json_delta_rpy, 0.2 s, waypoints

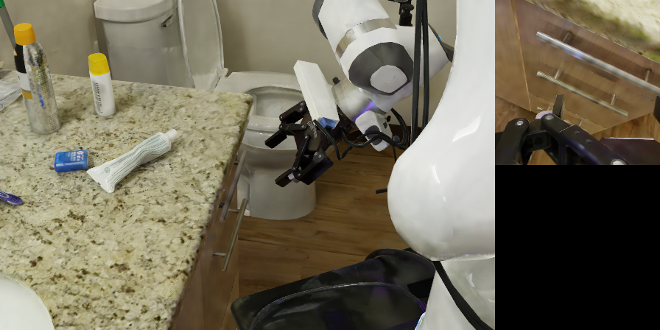R 489 30 -40, 27 67 -69, 96 -18 21, 88. Camera -308 380 610, 75 -28 -60, -35 -93 0

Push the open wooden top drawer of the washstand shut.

{"arm": {"position": {"x": -9.4, "y": -4.4, "z": 0.1}, "rotation": {"roll": -0.9, "pitch": 1.5, "yaw": 0.2}}}
